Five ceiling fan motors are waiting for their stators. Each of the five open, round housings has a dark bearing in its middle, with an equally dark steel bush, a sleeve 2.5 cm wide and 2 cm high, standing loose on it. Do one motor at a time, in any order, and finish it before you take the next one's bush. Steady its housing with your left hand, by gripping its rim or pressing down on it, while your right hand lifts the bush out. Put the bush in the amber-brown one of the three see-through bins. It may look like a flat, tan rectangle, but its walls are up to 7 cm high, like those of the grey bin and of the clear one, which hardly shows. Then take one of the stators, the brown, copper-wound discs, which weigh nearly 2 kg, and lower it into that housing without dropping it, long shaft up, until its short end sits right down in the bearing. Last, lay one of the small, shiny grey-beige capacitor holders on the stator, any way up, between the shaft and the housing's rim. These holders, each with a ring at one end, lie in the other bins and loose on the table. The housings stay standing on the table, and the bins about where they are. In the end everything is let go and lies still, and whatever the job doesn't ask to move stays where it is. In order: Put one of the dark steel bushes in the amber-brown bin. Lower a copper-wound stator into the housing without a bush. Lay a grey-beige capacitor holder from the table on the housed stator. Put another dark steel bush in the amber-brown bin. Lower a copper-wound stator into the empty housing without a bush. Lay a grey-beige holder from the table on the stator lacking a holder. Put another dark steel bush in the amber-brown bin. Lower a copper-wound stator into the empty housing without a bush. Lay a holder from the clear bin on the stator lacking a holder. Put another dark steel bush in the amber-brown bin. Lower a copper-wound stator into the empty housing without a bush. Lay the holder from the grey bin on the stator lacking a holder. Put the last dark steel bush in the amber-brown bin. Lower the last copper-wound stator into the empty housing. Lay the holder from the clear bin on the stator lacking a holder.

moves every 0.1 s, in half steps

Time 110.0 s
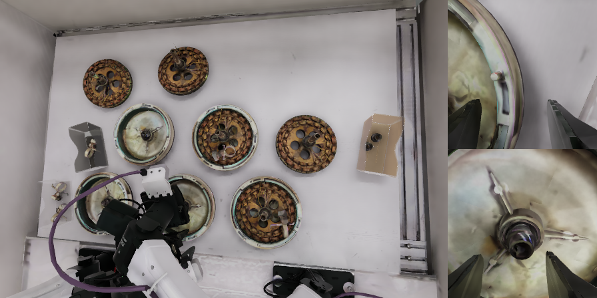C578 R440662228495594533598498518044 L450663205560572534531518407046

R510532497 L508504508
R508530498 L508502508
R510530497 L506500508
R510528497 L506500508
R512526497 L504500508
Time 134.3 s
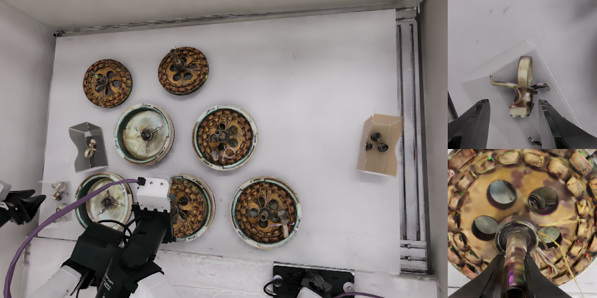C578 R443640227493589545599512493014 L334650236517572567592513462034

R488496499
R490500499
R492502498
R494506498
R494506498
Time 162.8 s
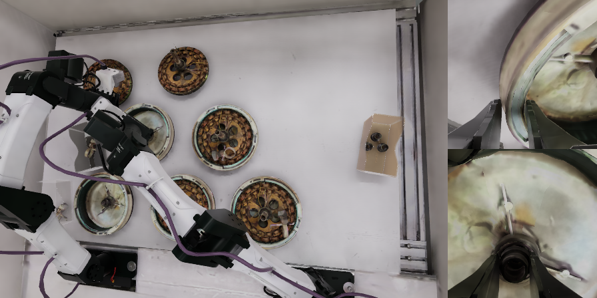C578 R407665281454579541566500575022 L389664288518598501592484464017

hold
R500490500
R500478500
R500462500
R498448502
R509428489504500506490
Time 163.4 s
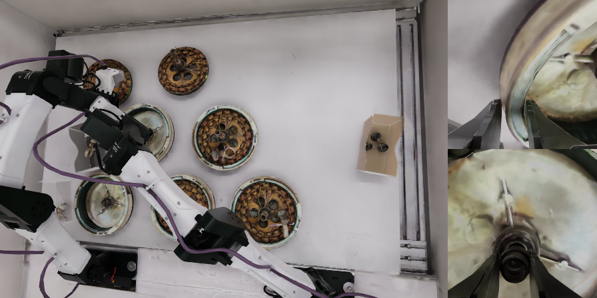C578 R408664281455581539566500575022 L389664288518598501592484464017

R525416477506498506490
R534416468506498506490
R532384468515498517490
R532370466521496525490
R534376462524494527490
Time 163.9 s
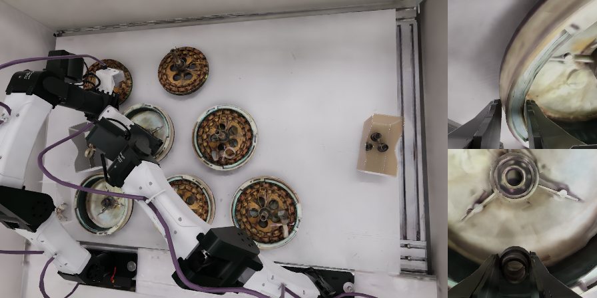C578 R419660271460584536566500575022 L389664288518598501592483464017

R534382464526494529490
R536394462524492529490
R540408458524492527490
R542414458524490527490
R544416457524490527490
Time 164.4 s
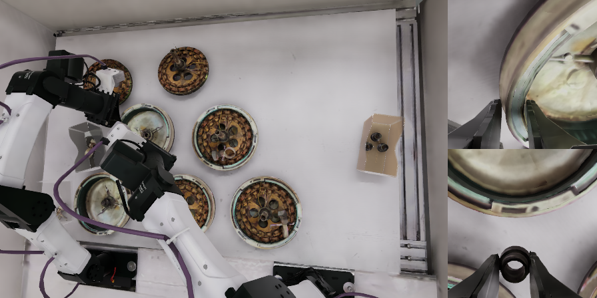C578 R432651261455580539565499576022 L389664288518598501592483464017

R542418460524490527490
R546420459524492527490 L500490500500500500524
R550426461523492525490 L500480500500500500524
R554432461521494523490 L500472500500500500522
R558436463521494521490 L498454502502500504500
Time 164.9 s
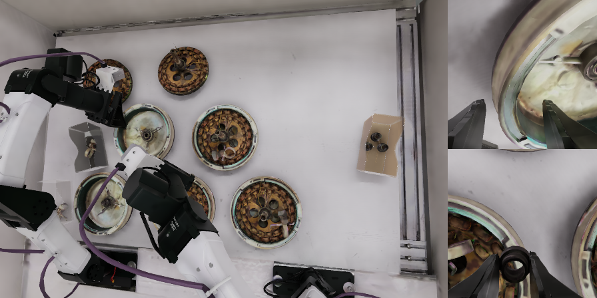C578 R444645250449575542563499578022 L391662289522598501591480464040

R560440464521494519490 L500440504504500506500
R562446464519494517490 L502434506504500508500
R568448468517498515490 L517440515512498505500
R572454472515500511490 L535452524518496505500
R576460470513500509490 L550462529524496503500
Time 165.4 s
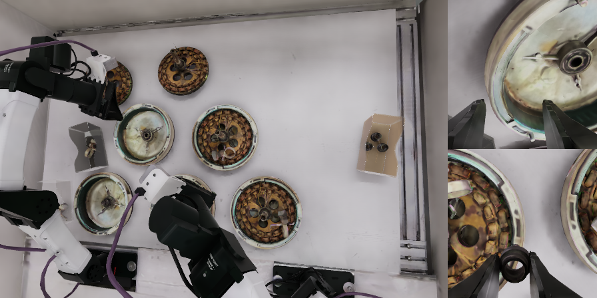C578 R456639242445570545562498578022 L394654293524597508591480463040

R582468469510502505490 L557460545532494502500
R588476469508504502490 L560456561542492500500
R588480469506506500490 L556452567546490499500
R591482473504508498490 L556448571548490497510
R595486475502512496490 L557438577554488497510
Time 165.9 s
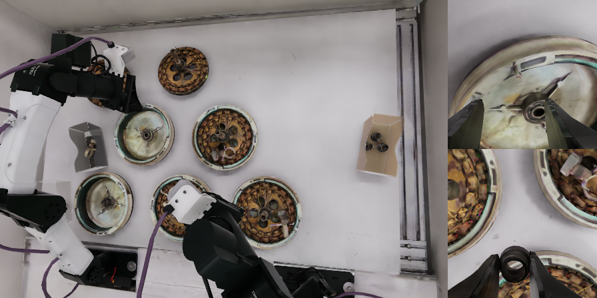C578 R473632236448569551567496574022 L409655301528594521590482460046

R595490478500512494490 L555432579556488497507
R597494480498516492490 L555430581558486497500
R597496484495520490490 L555428585560484497500
R595498486495522490490 L553430587560484499500
R594494493493524490490 L551428589560482499500
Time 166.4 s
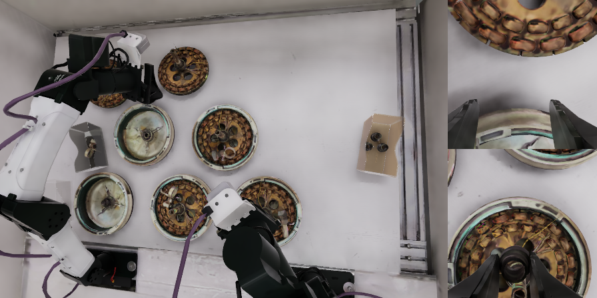C578 R490630234459573555576495565022 L422655309533586538589484458049

R594486497494526492490 L551422591562482496500
R592478505494530492490 L549424589560480497500
R589468511496532492490 L545428586556480497500
R585466515496532494490 L535430578546482497500
R585470519492534492490 L528440572536484500500
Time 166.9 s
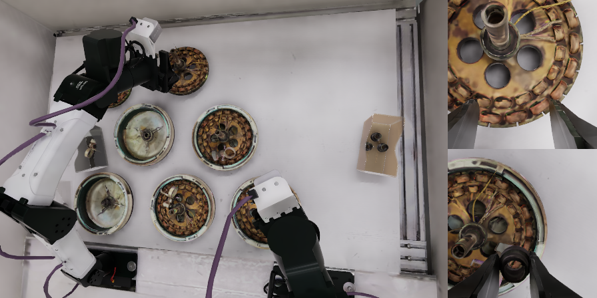C578 R508629235477580556589494546022 L436650319537574557589490456049

R587478521488534493490 L514450563528484502500
R585480523486534493490 L503462556522486503500
R586482525486534493490 L492474535516486505500
R586482527484532493490 L488474527514486505500
R586486531484532495490 L485472523512486505500
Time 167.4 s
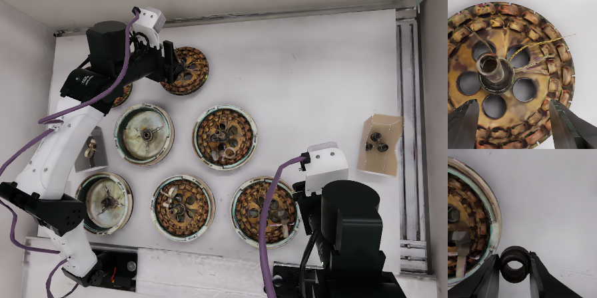C578 R527626240495588547598495519022 L440648325538569562589491456049

R588488531482530495490 L485472523512486505500
R586494531480528497490 L485470523512486505500
R584496531480526497490 L483474519512486505500
R584502533478524497490 L485478517510486505500
R584506531478522499490 L487482515508490506500
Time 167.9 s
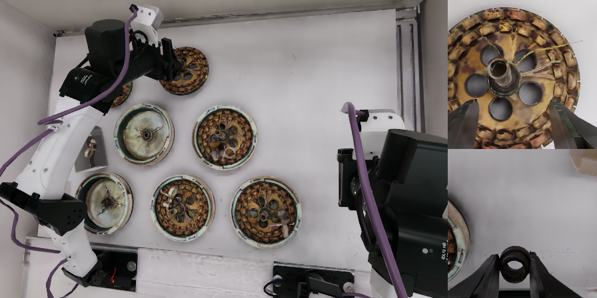C578 R543627248503595531600497499022 L439646326534568564591493459049

R584514531476518499490 L491482513508492504500
R584520529474516501490 L497482510508496502500
R580524527474514501490 L498488506
R571536524474512503490 L500490502
R567544518476510503490 L502492500
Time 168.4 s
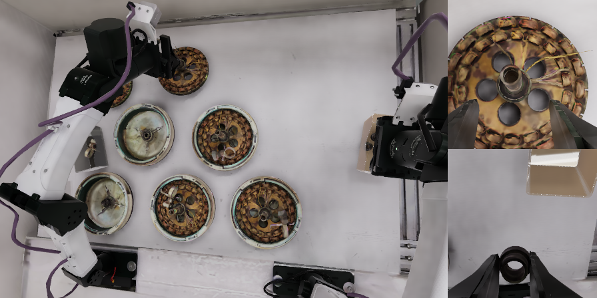C578 R557633256503599515599499488022 L438645328531567568592496461049

R561548515476508503490 L502494498
R551556511482506501490 L500496496
R545564509488504501490 L500496496
R536568506494504498490 L500496496
R530576506 L500496496
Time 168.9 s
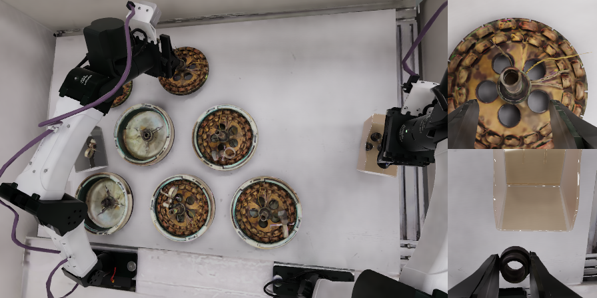C578 R565646259499600502598501482022 L438645328531566568592496461049

R524590503 L500498496
R518590501 L500496496
R518574503 L500494496
R518556505504498496490 L500492498
R516542503506500496490 L500490500
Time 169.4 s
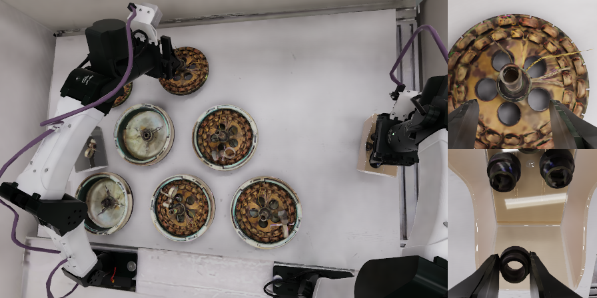C578 R567660260499600500598501481022 L438646328531567567592496462049

R514538499 L500490500
R510530495 L500490500
R510520493 L500492500
R510512493 L500494500
R507508490
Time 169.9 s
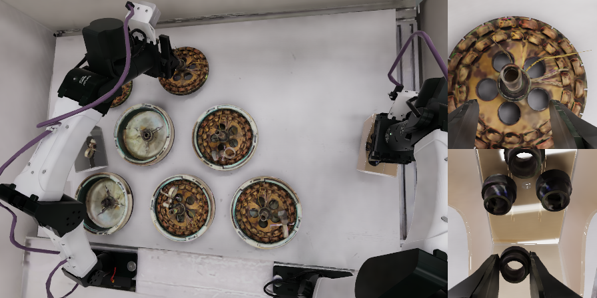C578 R568664261500600502598501481022 L438644328531566568592496461049

R507508488498500498514
R505506488498500498513
R505500488498498498512
R506492494
R504474498
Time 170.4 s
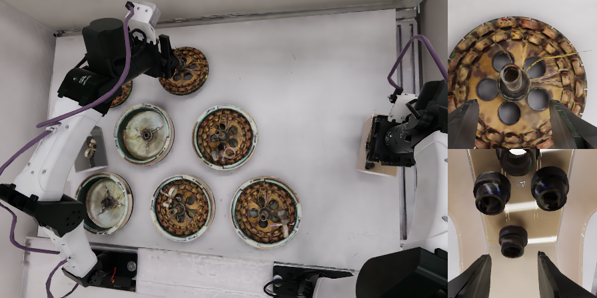C578 R568665260500600501598500481033 L438644328531566568592496461049

R502458500
R502434500502500500508
R502416504504500498508
R504410506504500498506
R500418500
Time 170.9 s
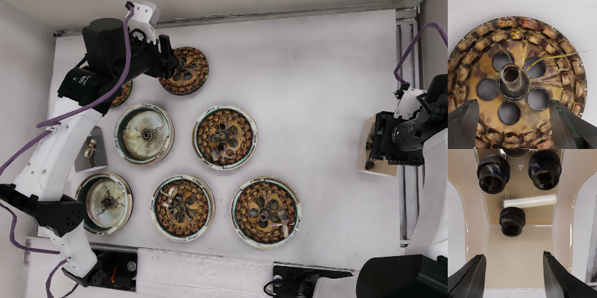C578 R569659260500600500598500482041 L438644328531566568592496461049

R498424496502500498505
R498432494502500498505
R498436496
R500440498506500498500
R500448498506500498500
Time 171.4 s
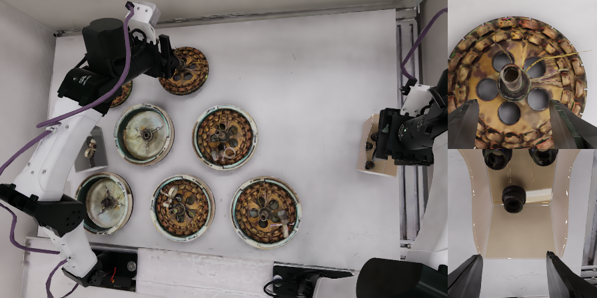C578 R569653260499600499598501481045 L438644328531566568592496461049

R500448498506500498500
R500446500508500498500
R500444504508498496500
R500448504508498496500
R500452502508498496500
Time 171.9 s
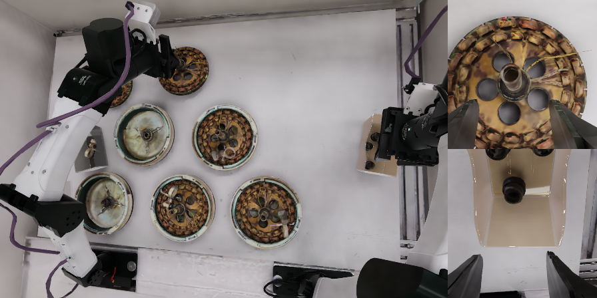C578 R569650260499600498598501481045 L438644328531566568592496461049

R500458502508500498500
R500462500508500498500
R500462502508500496500
R500462504508500496500
R500464504508498496500
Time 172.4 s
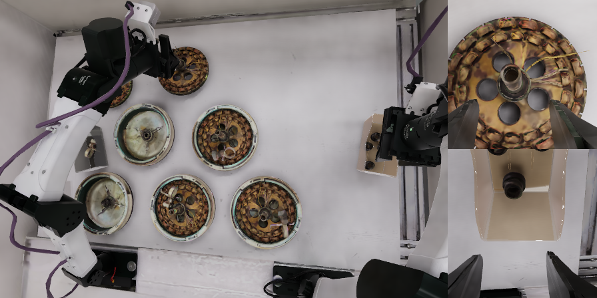C578 R569648259499600499598501481045 L438644328531566568592496461049

R500472504508498498500
R498486500
hold
R498508500
R498508500
R498508500
R498508500
R500508500
R500508500
R500508500
R500508500
R500508500
R500508500 L500506500
R500508500 L502508502
R500506500 L502518506
R500508500 L505528510
R500506500 L507542516498500502500
R500506500 L509554520498500504500
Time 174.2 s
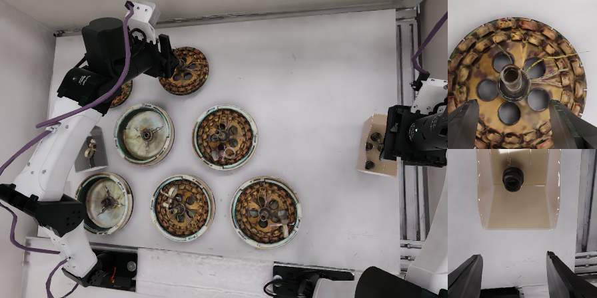C578 R569644260501600502598500482045 L438644328532566568592496461049

R500504500 L509556520
L507564518496500504500
L507560516
L509552518
L507544518
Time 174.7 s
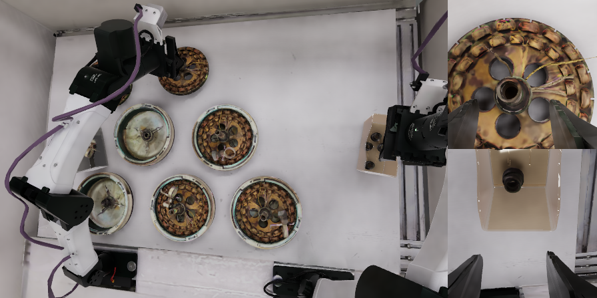C578 R569645260501600502598500482045 L439650330531568567592496461049

L509540518
L509540518
L509542516
L507542516
L507540514
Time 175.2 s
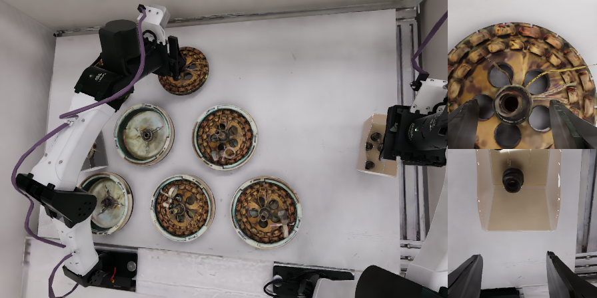C578 R569645260501600502598500482045 L439652331531567567592496461049

L507536512
L505532510
L505530510
L505530510
L505530510
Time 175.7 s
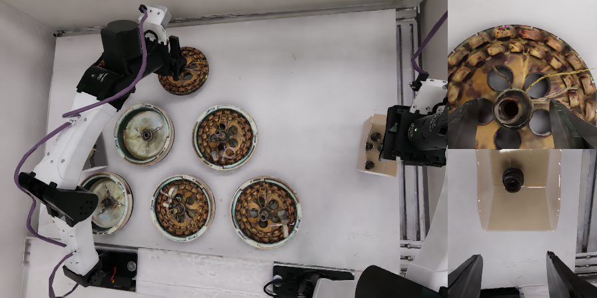C578 R569645260500600502598500482045 L439653332531567567592496461049

L504530508
L502520504
L500506502
L500494502502500502460
L498490502502500502460
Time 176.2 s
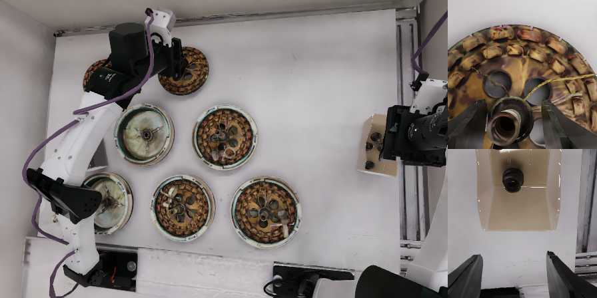C578 R569645260500600502598500482045 L440657333531568567592497461026

L498492500502500500463
L500492498500500500487
L502494498500500500488
L502494498500500498488
L502494498
L500494498
L502494498
L500494498
L500494498
L500494498
L500494498
L500496498
L500496500
L498496500
L500496498
L500496500
L500496498
L498496494
L495496488500500502490
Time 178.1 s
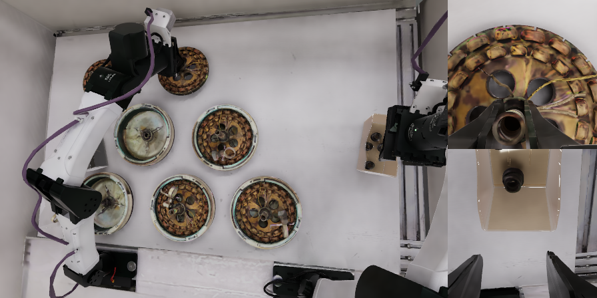C578 R569645260500600502598500482045 L440657333530568567592497461014

L493496478502500504490
L490496467
L490484463502500506490
L490474459502500508490
L494440470508502504490
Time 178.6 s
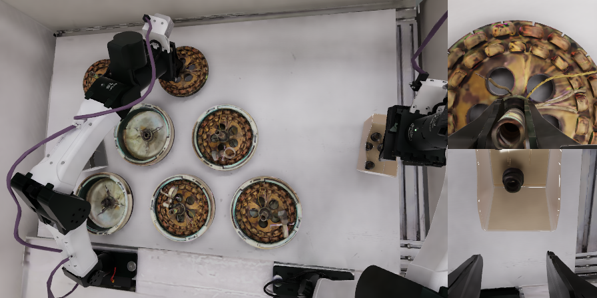C578 R569645260500600502598500482045 L439657331530564571592499462013

L499406484514502499490
L502406492514502497490
L502406498514502497490
L504406500512502497490
L504406502512502497490
L504406502512502497490
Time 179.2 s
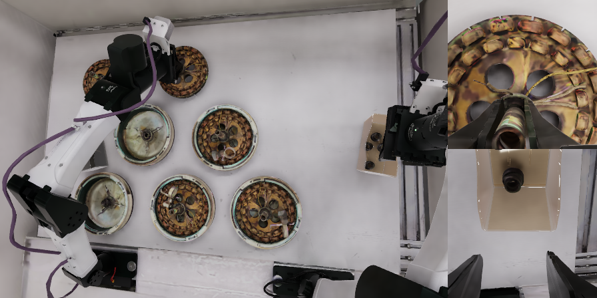C578 R569645260500600502598500482045 L439657329529564571592500462014

L506406504514502497490
L506406506514502495490
L506406508514502495490
L506404508514502495490
L506404508516502495490
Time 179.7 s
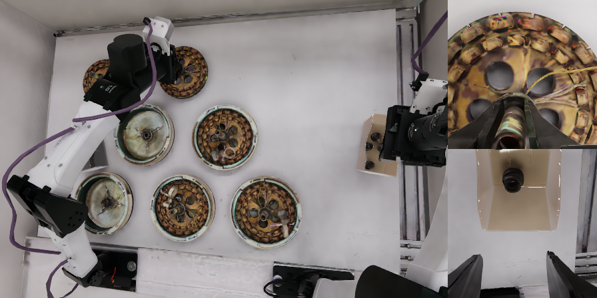C578 R569645260500600502598500482045 L439657329529565570592500462013

L507412510516502495490
L507420510514502495490
L507430510512502497490
L507440510510502497490
L506438508508502498490
L506436508508502500490
L506426506508502500490
L504416506508502500490
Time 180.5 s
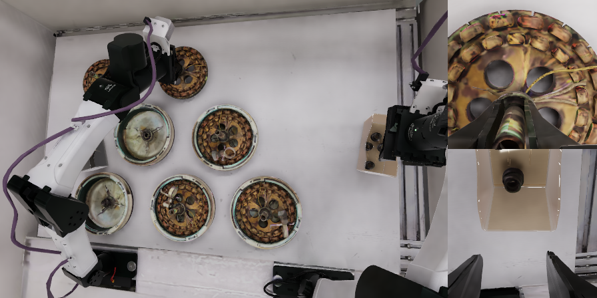C578 R569645260500600502598500482045 L438657329529566569592500462013

L506404504508502498490
L506390506512500497490
L506376508514500495490
L507362510518500493490
L509350512522496491490
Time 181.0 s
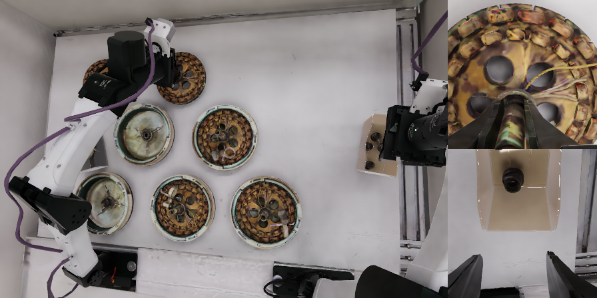C578 R569645260500600502598500482045 L437657324525575561592501461014

L511350523527496488490
L516350533533496486490
L519350543539496484490
L521348549543498483490
L521348551543498483490
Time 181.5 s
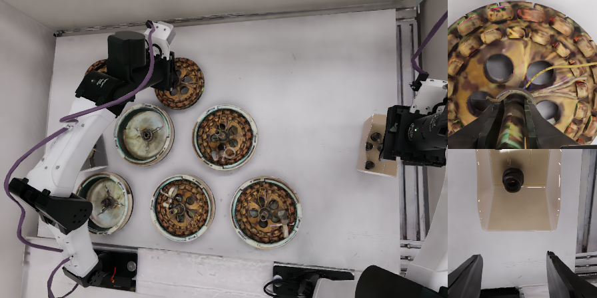C578 R569645260500600502598500482045 L436657321523579557592501462014

L521348551543498481490
L521350551543498481490
L523354555545498481490
L524356561547498481490
L522360561547498481490
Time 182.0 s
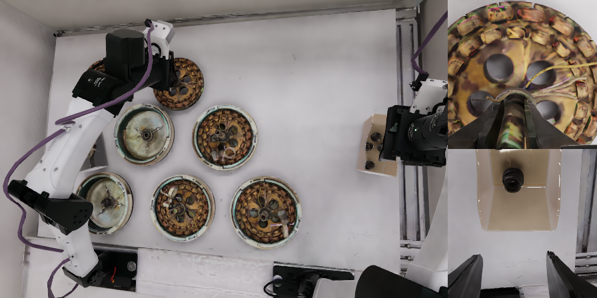C578 R569645260500600502598500482045 L436654320523578558592501462014

L519362551541494484490
L516376533533486486490
L513390515525480489490
L510416497518472493490
L509436479510466495490
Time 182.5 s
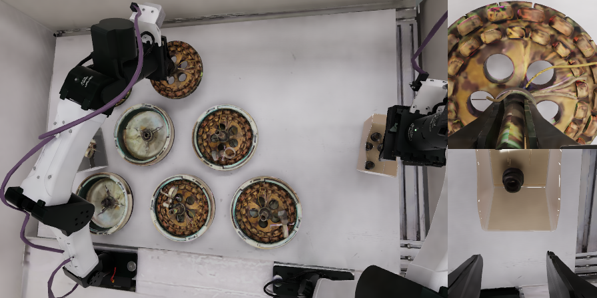C578 R569645260500600502598500482045 L439643323519572567595502470014

L504448468504460496490
L498446464504456498490
L492444468508452498490
L485446475510450499490
L475450475512446499490
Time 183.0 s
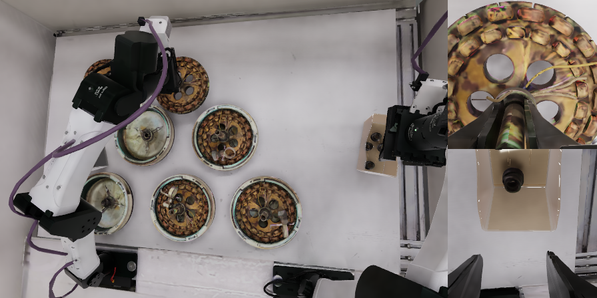C578 R569645260500600502598500482045 L443643313506577563599502489014

L464452472510444501490
L454448463510442503490
L445440453508442506490
L437420442508444508490
L426398430511446509490
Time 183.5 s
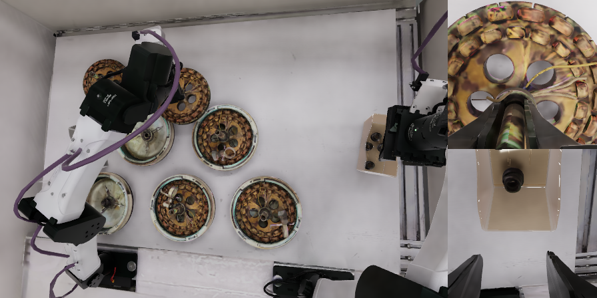C578 R569645260500600502598500482045 L442643305490580559599501515014

L416380427515450511490
L421384444517460511490
L408374441517462513490
L413386455517470515490
L403394455517466517490
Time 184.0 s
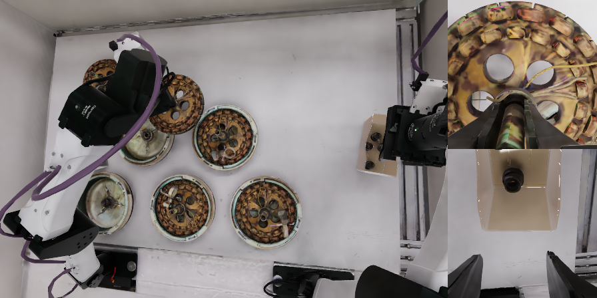C578 R569645260500600502598500482045 L439633297484580558595497530014

L399412458513464521490
L396446462507458524490
L392484470501454526490
L391520478496448528490
L391538482494446530490
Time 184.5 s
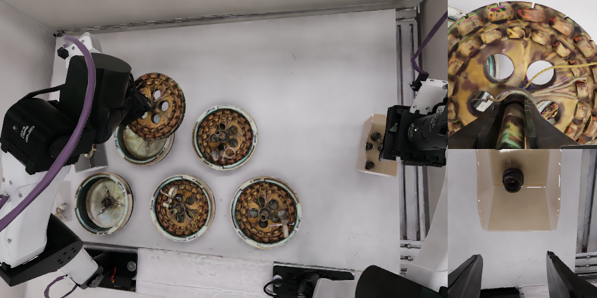C578 R569645260500600502598500482045 L431619291478577560589492544014

L383546483494442530490
L375548479494442532490
L372552473492444535490
L372552463492448535490
L390540468494460536490
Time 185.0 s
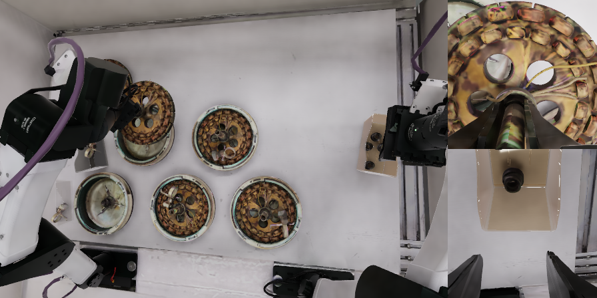C578 R569645260500600502598500482045 L423624289467579551577492563014

L400540468492464535490
L408540471492468533490
L414542475490472531490
L414552473484476531490
L416556473480478531490
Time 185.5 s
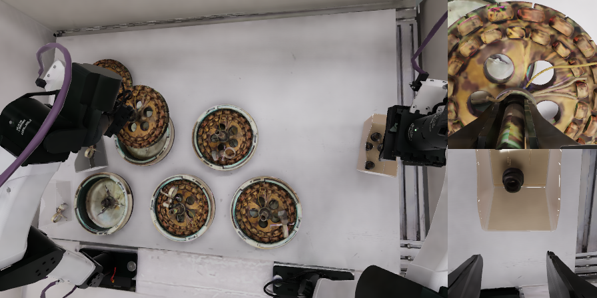C578 R569645260500600502598500482045 L418625286462580547568490572014

L420556473480480529490
L426554472480484529490
L434554470475488523490
L440554467471490518490
L442552467471490518490
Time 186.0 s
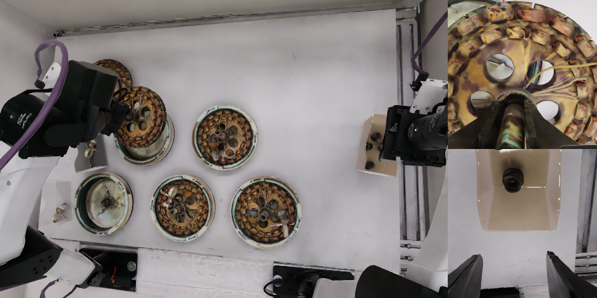C578 R569645260500600502598500482045 L415628287462581544565490575014

L444552465469492514490
L446554463465494512490
L450552463463496510490
L452550461463498510490
L456548460463498512490
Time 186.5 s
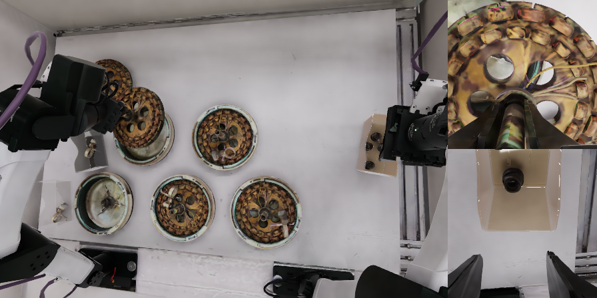C578 R569645260500600502598500482045 L413629287468586539563488577014

L458548460465498514490
L460550460465498516490
L462558460465498518490
L462560458463498520490
L462562460465498520490
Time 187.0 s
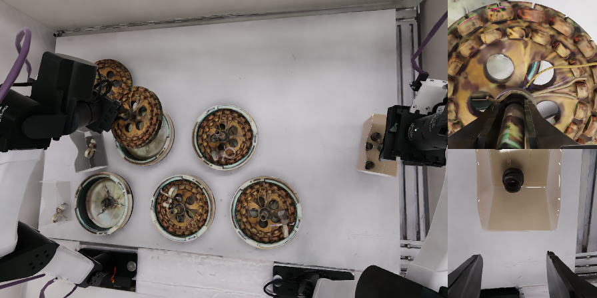C578 R569645260500600502598500482045 L413627286470587538563488577014

L462560462465498520490
L466558466469498520490
L474554471473500518490
L483544475477500513490
L489528477483502511490
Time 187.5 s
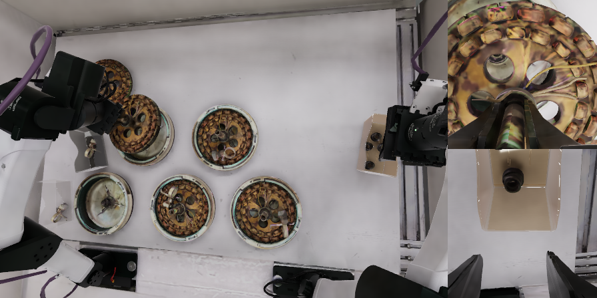C578 R569645260500600502598500482045 L409633285466589529562498578014

L489514477488502509490
L491504478492500508490
L491500480494500506490
L493492486
L494490492
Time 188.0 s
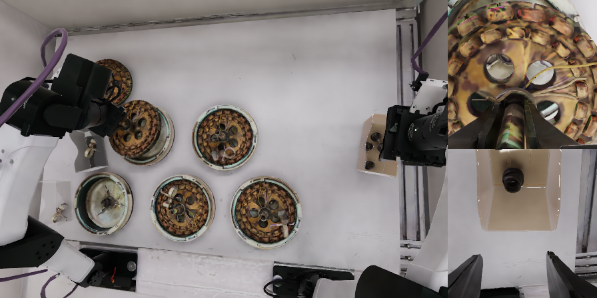C578 R569645260500600502598500482045 L408635283463589525562504578014

L496490494
L498490496
L498492498
L498492498
L498492498
L500492498
L500492500
L500492500
L500492500
L500492500
L500492500
L500492502
L500494502
L500492502506500500490
L500492502508500500490
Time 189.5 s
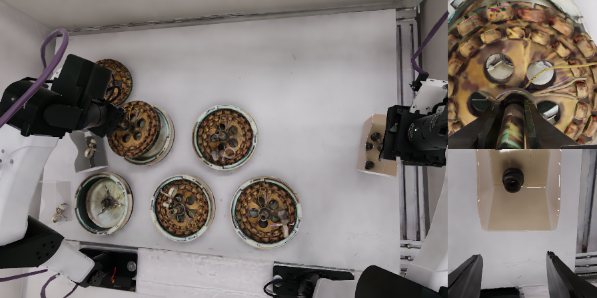C578 R569645260500600502598500482045 L408635282462589525562505579014

L498492504514500503490
L498492504520500503490
L501494510528500504490
L503498520532500506490
L506504530536500506490
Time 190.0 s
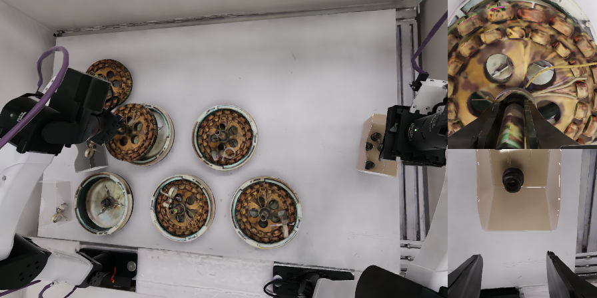C578 R569645260500600502598500482045 L406635279459586531562501578014

L508512542540498506490
L509518546540496504490
L507518550540496504490
L507516546534496502490
L504508542532496500490
